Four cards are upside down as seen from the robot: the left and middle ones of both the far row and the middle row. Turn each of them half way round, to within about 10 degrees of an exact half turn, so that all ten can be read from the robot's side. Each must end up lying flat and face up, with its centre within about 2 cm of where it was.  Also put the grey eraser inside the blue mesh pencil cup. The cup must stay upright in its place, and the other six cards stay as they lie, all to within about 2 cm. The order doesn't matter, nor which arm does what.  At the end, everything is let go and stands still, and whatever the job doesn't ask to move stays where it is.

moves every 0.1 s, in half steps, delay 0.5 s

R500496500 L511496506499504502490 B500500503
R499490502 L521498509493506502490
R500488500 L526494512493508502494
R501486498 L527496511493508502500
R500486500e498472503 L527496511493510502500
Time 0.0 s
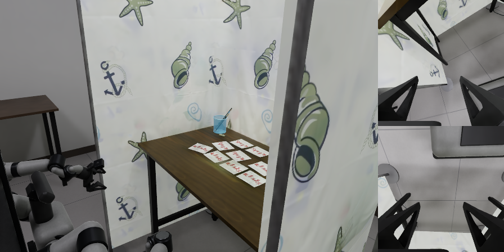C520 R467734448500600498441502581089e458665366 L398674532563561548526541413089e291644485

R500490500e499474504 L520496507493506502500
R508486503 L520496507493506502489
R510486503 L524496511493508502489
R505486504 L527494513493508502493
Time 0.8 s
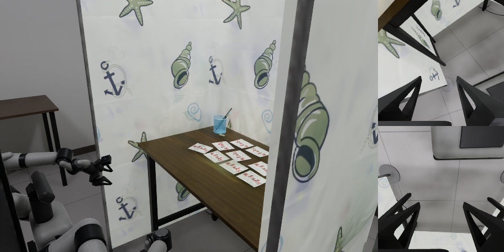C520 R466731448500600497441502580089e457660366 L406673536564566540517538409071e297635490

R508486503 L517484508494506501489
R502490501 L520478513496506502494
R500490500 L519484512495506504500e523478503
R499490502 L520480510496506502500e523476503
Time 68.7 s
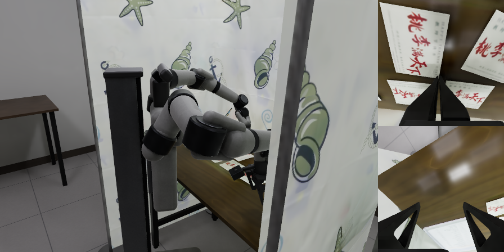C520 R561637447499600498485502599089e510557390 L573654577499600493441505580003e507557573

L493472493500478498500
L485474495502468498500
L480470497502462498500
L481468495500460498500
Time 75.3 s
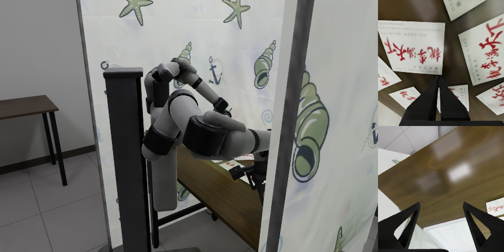C520 R561637447499600498485502599089e510557390 L557653573507600493400507494003e485546578

L513504506502540502500
L515504507502538502500
L513506506500538502500
L511506504500540500500
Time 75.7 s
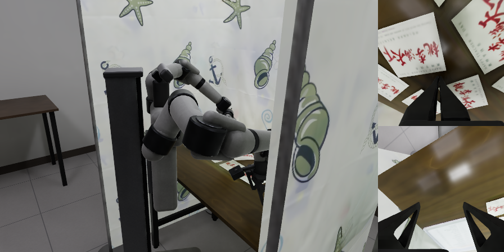C520 R561637447499600498485502599089e510557390 L560654575505600492402506521003e489548578

L512506502502540500500
L514504500502540502500
L514504498500540502500
L513506498500538500500
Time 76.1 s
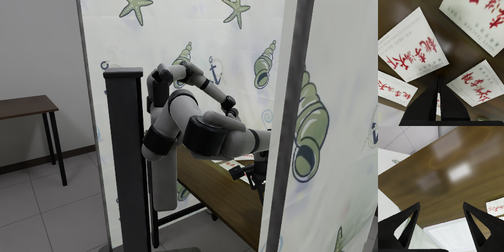C520 R561637447499600498485502599089e510557390 L564654576502600492411505546003e495550577

L513506498500538500500
L511506498500534502500
L507504495500528502500
L501500496500514502500
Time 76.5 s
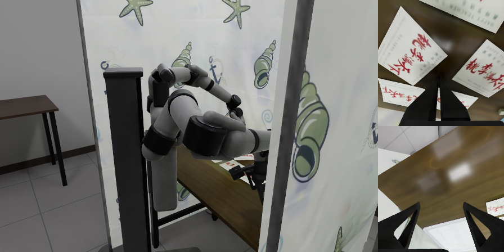C520 R561637447499600498485502599089e510557390 L567654577499600492428505569003e501553575

L496494499
L496486501
L495478503
L498482502
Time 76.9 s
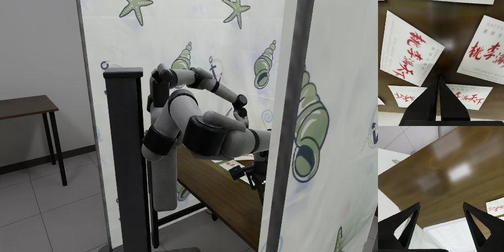C520 R561637447499600498485502599089e510557390 L570654577498600493446505584003e506556573

L498492502
L494500501
L493500503
L493500503
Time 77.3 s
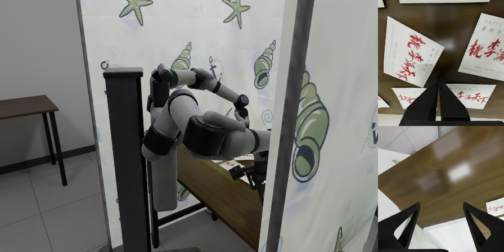C520 R561637447499600498485502599089e510557390 L571653576497600492450506586003e507557573

L493500503
L494500501
L496500501
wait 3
L496494499500492500500
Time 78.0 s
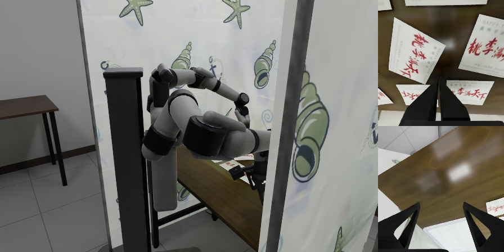C520 R561637447499600498485502599089e510557390 L571652576498600492450506587003e507556573

L492488497500482500500
L488482498502470500500
L486478500502464498500
L486478502502460498500
L486480502502460498500
L486486502502460498500
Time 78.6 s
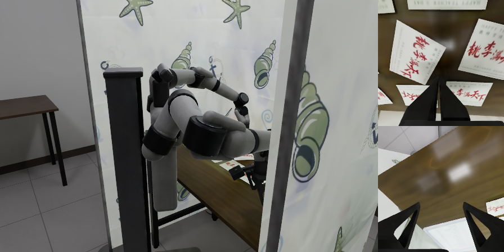C520 R561637447499600498485502599089e510557390 L570651575497600491447506585003e506555573

L484492499502462500500
L484496499500462500500
L484496499500460500500
L482496501502460500500
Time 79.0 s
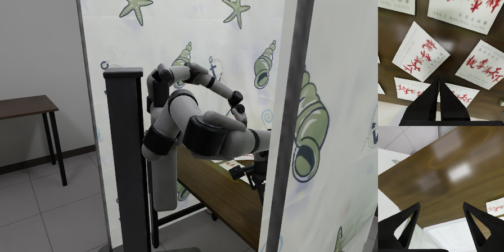C520 R561637447499600498485502599089e510557390 L567648574499600491428506569003e499550574

L482496499502460500500
L482496497502460498500
L482498499502462500500
L484498499500462500500
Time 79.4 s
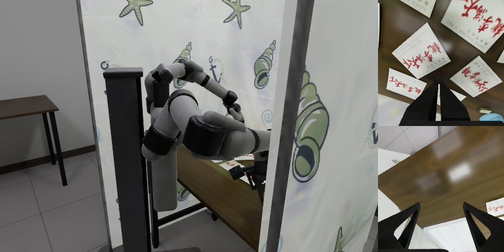C520 R561637447499600498485502599089e510557390 L564647573502600491412506547003e492546575

L486498500500460498500
L482500499502460498500
L484502499502462498500
L486502498500468498500
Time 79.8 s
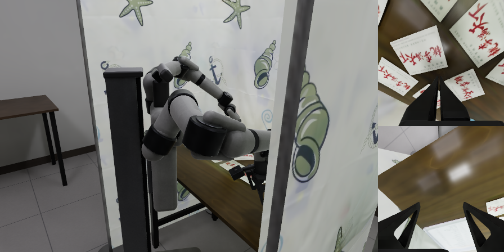C520 R561637447499600498485502599089e510557390 L560647572503600492402505521003e487544576

L488502500500472500500
L493508503502484500500
L499512504e500510510
L500514502e502512511
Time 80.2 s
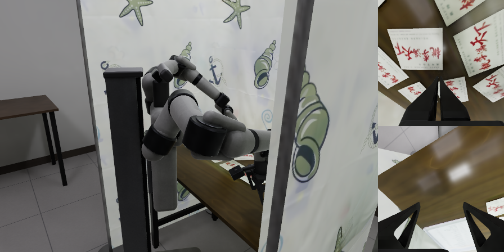C520 R561637447499600498485502599089e510557390 L557647571505600494400504493003e484542576

L497514504
L499510506
L503508507
L505506507
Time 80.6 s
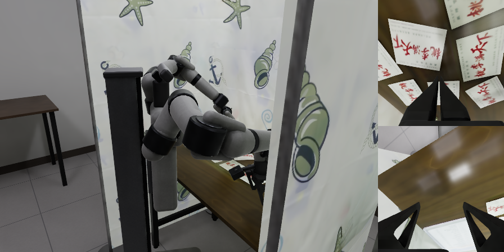C520 R561637447499600498485502599089e510557390 L555648571506600494402504478003e482542576

L505502507
L505500505
L505498507
L505498507
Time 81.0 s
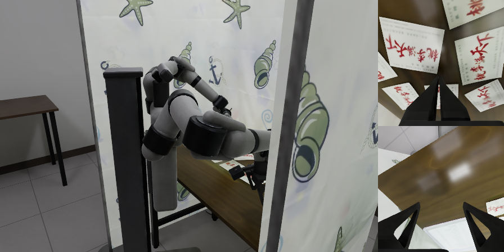C520 R561637447499600498485502599089e510557390 L554651570505600493403503478003e483544577

L505498507
L503498505
L504498503
hold
hold
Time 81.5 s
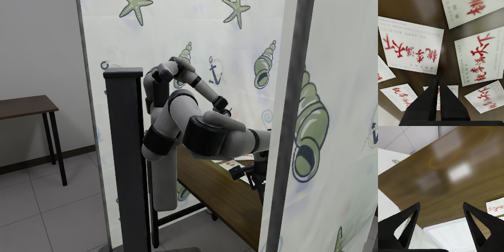C520 R561637447499600498485502599089e510557390 L554651570505600493403503478003e483544577

hold
L504504499
L507510497
L505514493
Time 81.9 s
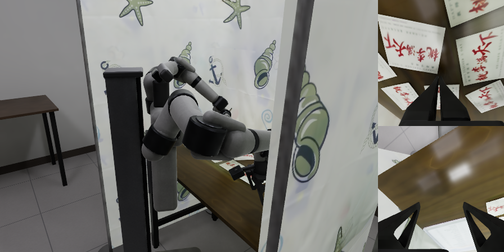C520 R561637447499600498485502599089e510557390 L554651571505600494403504478003e483544578

L501512494
L501508496
L500506498
L500506498
L500506498
L498506498
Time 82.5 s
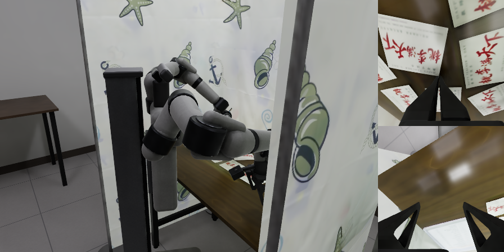C520 R561637447499600498485502599089e510557390 L555653571506600495403504478003e485545578

L496506497
L494506497
L494506497
L497506495
